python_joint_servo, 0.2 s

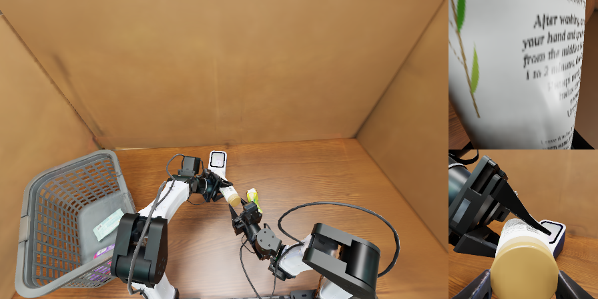R joints 54 98 18 79 30 2, 292 10 178, 91 42 1, 42 -91 -1, 46. L joints -11 100 68 -26 49 -60, 368 39 166, 18 -81 -56, 46 -43 78, 40. Camera -40 59 851, 67 -2 -74, -5 -100 -2
right.servo_j([0.942, 1.711, 0.315, 1.374, 0.521, 0.030])
right.gripper.move(0.046)
left.servo_j([-0.200, 1.753, 1.188, -0.458, 0.854, -1.046])
left.gripper.move(0.040)

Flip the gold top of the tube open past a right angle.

right.servo_j([0.943, 1.560, 0.332, 1.110, 0.509, 0.073])
right.gripper.move(0.044)
left.servo_j([-0.199, 1.750, 1.181, -0.450, 0.857, -1.049])
left.gripper.move(0.035)
